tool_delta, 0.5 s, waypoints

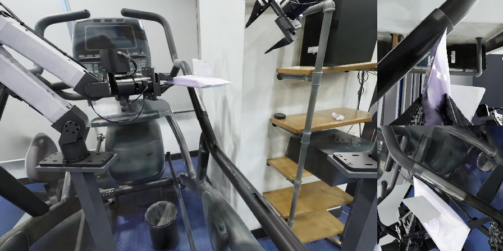R 208 -44 580, -54 58 61, 53 80 -28, 94. L -66 69 634, 76 5 65, 3 -100 4, 18. Camera 345, -2 35 94, 100 7 0

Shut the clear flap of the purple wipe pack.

R480456510524506524500 L444528529493504502482
